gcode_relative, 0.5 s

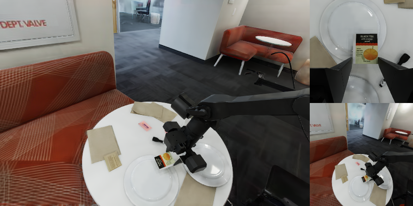R 416 7 58, 20 29 -94, 92 -39 7, 49. Camera 295 318 522, 48 -64 -60, -74 -66 11

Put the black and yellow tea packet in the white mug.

G91 G1 X32.0 Y-90.4 Z48.0 A-22.5 B-0.2 C15.9 S45.1
